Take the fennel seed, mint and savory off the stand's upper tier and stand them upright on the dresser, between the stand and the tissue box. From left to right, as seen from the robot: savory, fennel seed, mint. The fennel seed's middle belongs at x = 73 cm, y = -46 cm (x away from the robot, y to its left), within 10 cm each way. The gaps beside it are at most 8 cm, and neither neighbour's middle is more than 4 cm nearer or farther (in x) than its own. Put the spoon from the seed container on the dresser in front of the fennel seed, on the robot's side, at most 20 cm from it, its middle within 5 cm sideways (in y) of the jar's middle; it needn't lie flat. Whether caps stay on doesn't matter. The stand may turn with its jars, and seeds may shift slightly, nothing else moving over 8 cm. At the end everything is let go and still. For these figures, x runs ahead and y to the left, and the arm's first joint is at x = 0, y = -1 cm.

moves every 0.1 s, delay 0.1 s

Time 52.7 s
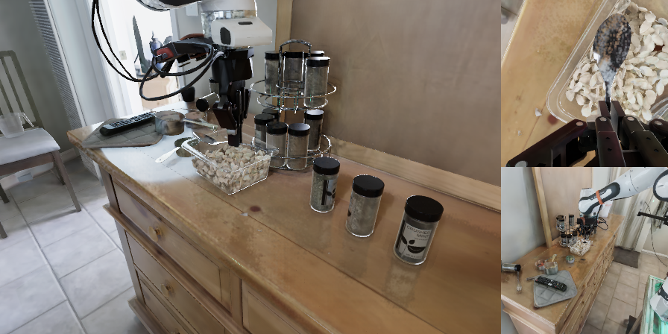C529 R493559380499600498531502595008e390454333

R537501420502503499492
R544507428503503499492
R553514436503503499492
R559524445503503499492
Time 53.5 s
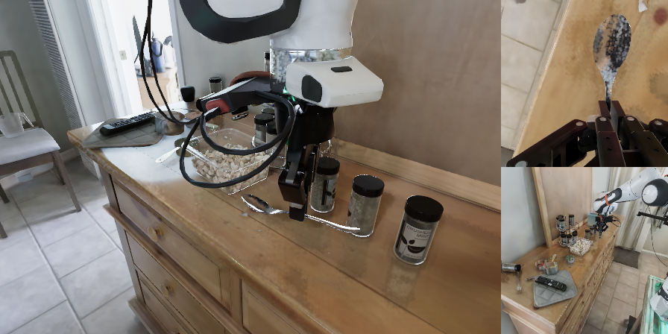C529 R518568335498600498538503592008e405462325

R530527490503500498492
R522522498503500497492
R518518503503500497492
R514512505503499497492
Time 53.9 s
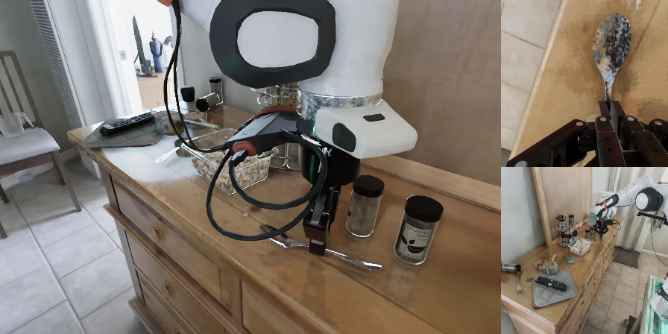C529 R523577330497600498539503592008e412470325

R513508505503499497492
R512504505503499496492
R511501505503500496492
R510502504503500497492
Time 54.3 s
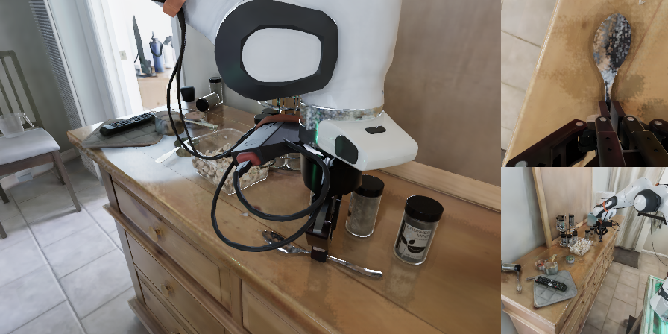C529 R524579330497600498538503592008e413471325

R510502504503500497492
R510502504503500497492
R510502504503500497492
R508502503502500498492
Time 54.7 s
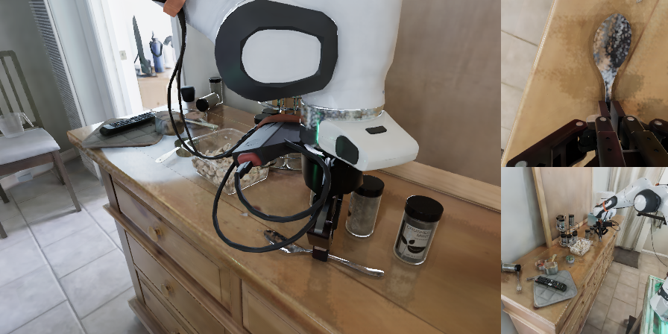C529 R525579331498600499538502592008e413471325

R506502501
R504502500
R502502500
hold
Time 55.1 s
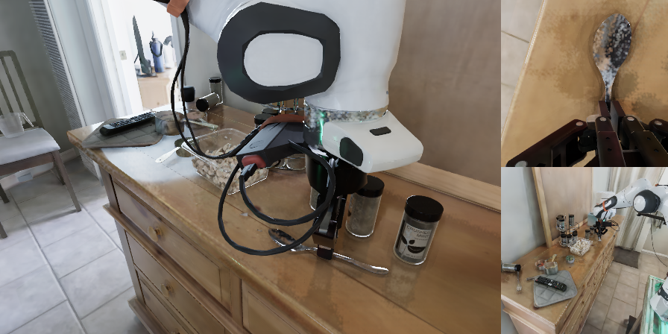C529 R526579331499600501538500592008e413472325

hold
hold
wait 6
R499501499500500500522
R499501499500500500522
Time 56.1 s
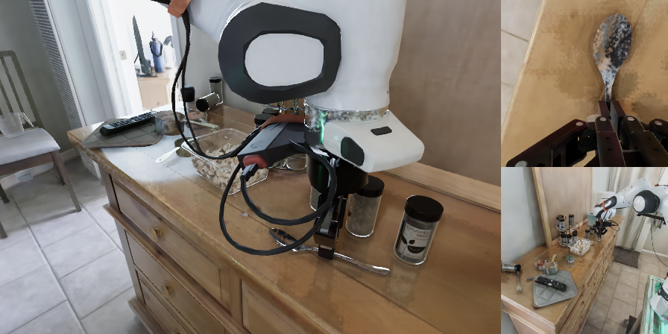C529 R527579331499600500538500592008e414472325

R499495499500500500521
R499485500500500499511
R497469500
R495453499
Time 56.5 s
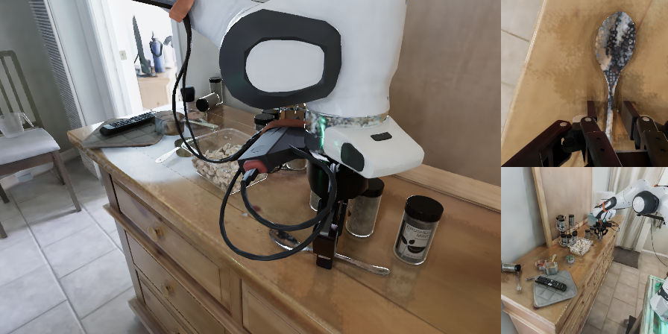C529 R527581331499600500539501592030e414472326

R490432495500500500540
R482416491500500501540
R477414489500500502540
R474419487500499502540
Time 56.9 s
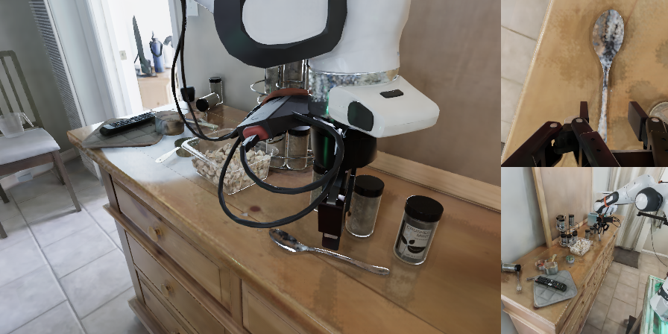C529 R527567330501600501539499592048e410468325

R476438489499499502535
R478455491499499503525
R481473493498499503515
R484483495498499503506
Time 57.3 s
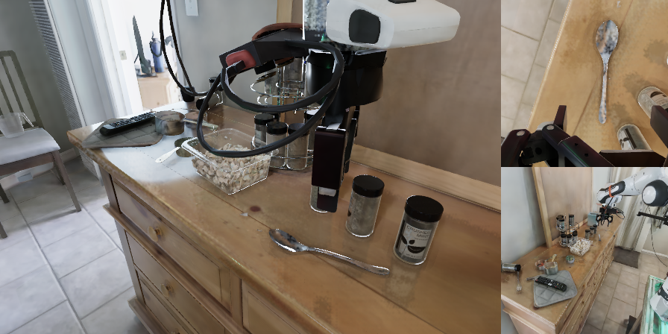C529 R525551328502600502539497592085e405462322

R485487495498499503500
R486487495498499502500
R486487495498499502500
R486487495498499502500
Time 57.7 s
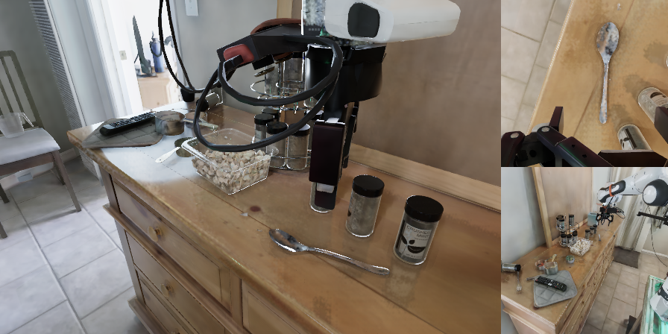C529 R524550327501600502539498592088e404461322

R487488497
R490490499
R493495501
R495499502
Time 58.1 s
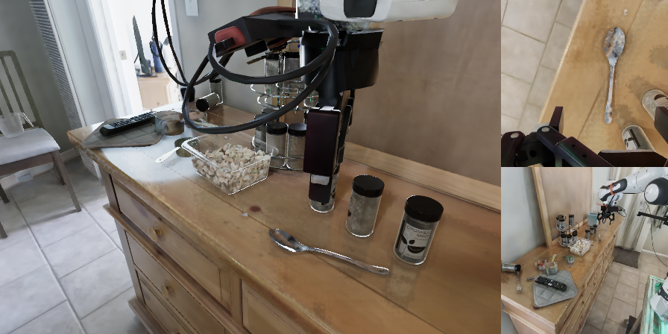C529 R522547326500600500538500592088e403460322

R498502502
R500503501
R502502500
R503501500
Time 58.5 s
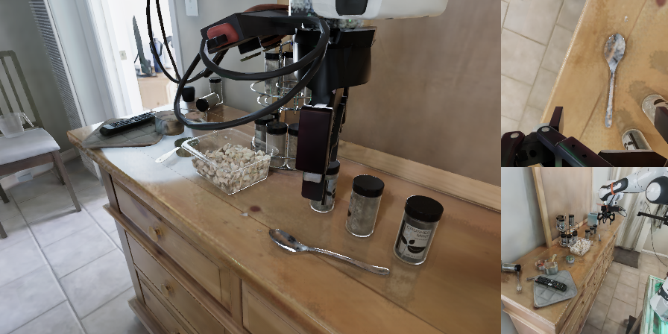C529 R520547326499600500538500593088e402459321

R504500500
R504500500
R504500500
R504500500
R504500500
R504500500
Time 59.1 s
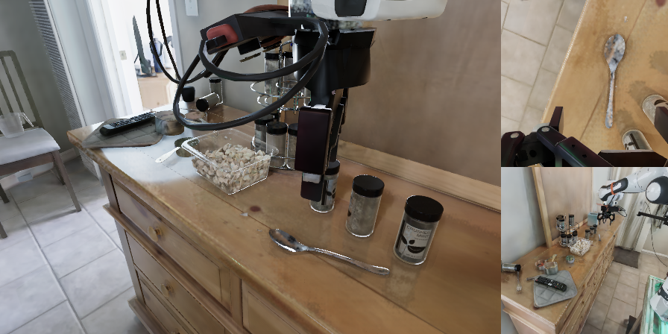C529 R520547326499600500538500592088e402459321

R504500499
R503500499
R503500499
R502500500
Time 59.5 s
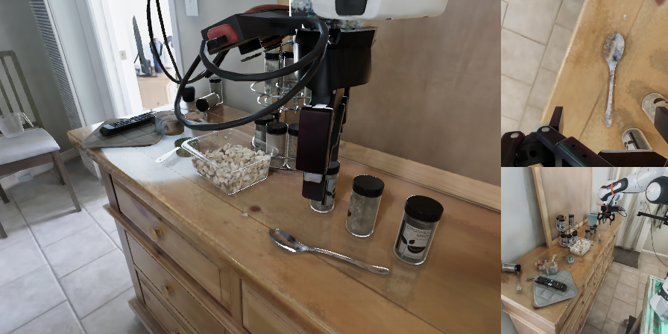C529 R520547326500600500539500592088e402459321

hold
hold
hold
hold
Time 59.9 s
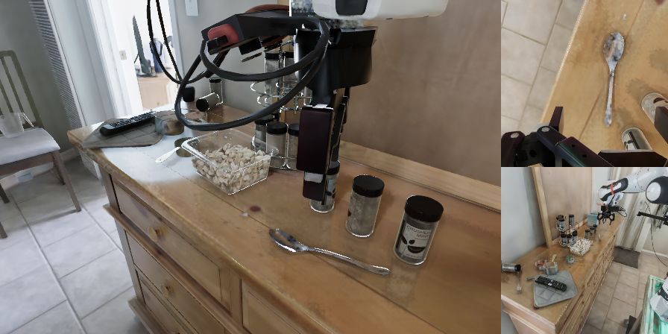C529 R521547326500600500539500592088e402459321

hold
hold
hold
hold
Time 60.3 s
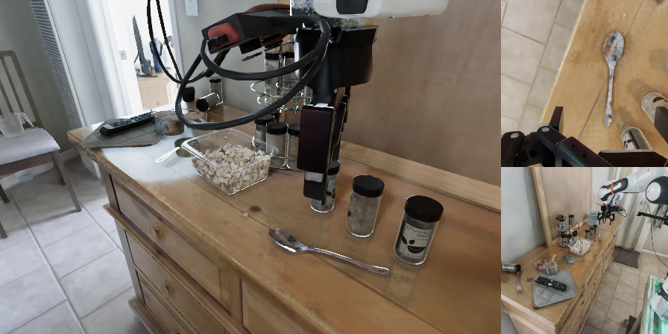C529 R521547326500600500539500592088e402459321

done
